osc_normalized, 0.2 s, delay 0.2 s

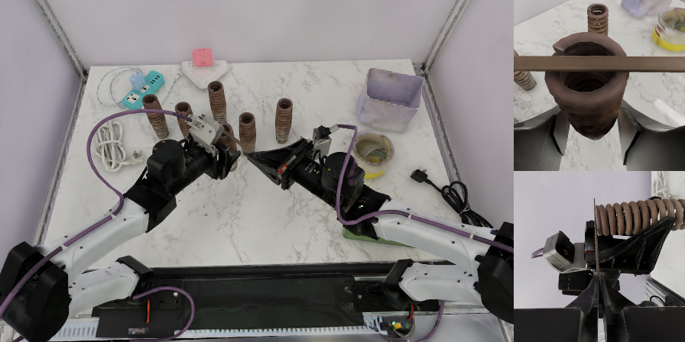R 228 28 276, 64 76 -3, -1 -3 -100, 3. L 299 96 198, 76 -63 -18, -64 -77 -1, 47. Camera -184 15 936, 49 1 -87, 2 -100 -1

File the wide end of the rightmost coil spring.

[-0.008, -0.011, 0.083, 0.056, -0.043, -0.001, 1.00, -0.002, -0.002, 0.001, 0.000, 0.000, 0.000, 0.94]
